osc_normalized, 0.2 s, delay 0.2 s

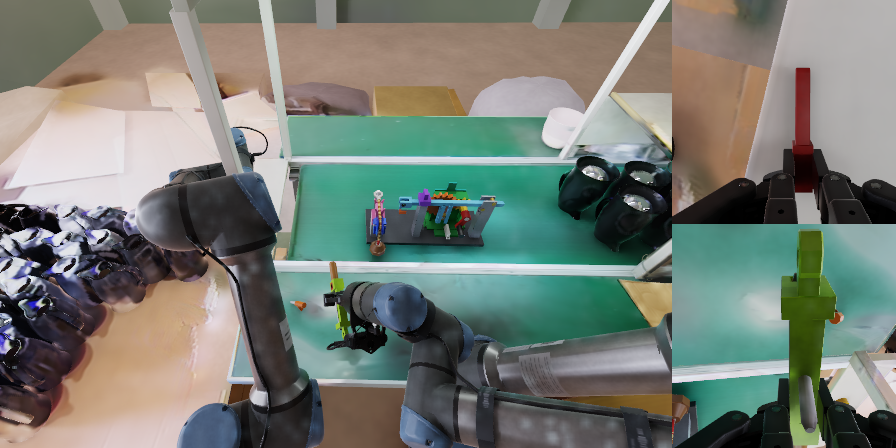R 310 6 174, 48 33 -81, -23 94 25, 19. L 761 344 34, 11 4 -99, 25 -97 -1, 14. Camera -85 -1 914, 65 2 -76, 3 -100 -1

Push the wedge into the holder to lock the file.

[0.000, 0.000, 0.000, 0.000, 0.000, 0.000, 1.00, -0.001, 0.000, -0.008, 0.000, 0.000, 0.000, 1.00]
